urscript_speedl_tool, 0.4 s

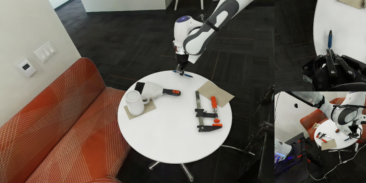R 160 681 752, 1 100 0, -63 0 -78, 9. Camera 703, -14 72 68, 98 19 0

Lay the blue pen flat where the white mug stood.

speedl(in_tool([0.000, -0.002, 0.000, 0.00, 0.00, 0.00]), a=5)
rq_move(255)
